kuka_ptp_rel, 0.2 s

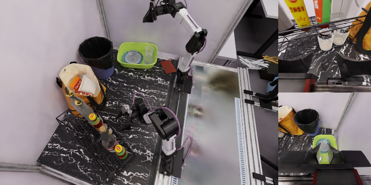R joints -41 89 105 -41 -48 -18, 378 -472 404, 95 18 -27, 18 -98 -1, 23. L joints -42 106 38 43 -82 -23, 356 211 94, 76 65 -6, 65 -76 -4, 85. Camera 142 451 972, 15 -49 -86, -96 -28 0

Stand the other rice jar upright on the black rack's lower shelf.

R: GRIP(23.7)
L: PTP_REL {A1 0.03, A2 -0.07, A3 0.11, A4 -0.20, A5 -0.02, A6 0.01}
L: GRIP(86.4)
